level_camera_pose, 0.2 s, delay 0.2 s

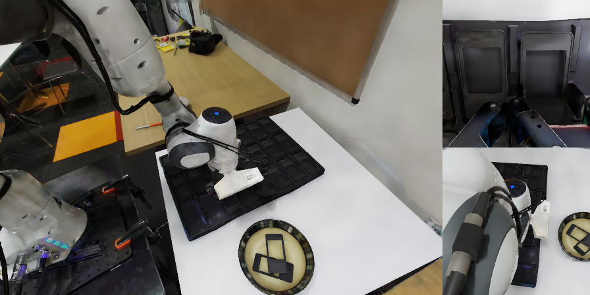R -44 646 404, 0 100 0, -91 0 -42, 51. Camera 696, -7 71 70, 100 10 0
R489662351500600500409500458051

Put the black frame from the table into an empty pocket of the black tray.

R489662351500600500409500458064
